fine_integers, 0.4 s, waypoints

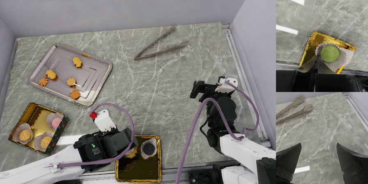R 344 -317 118, 97 -16 -18, -18 -98 -8, 83. L 148 45 87, 45 -6 -89, 30 -93 22, 3. Camera 47 -30 790, 39 -1 -92, -7 -100 -2
34383,-31659,11790,23579,-2954,19702,8260,14765,4453,8748,28718,5214,6722,329

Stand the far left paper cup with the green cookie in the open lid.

34395,-31655,11824,23567,-2953,19715,8260,14392,4003,8972,28545,5106,6398,280
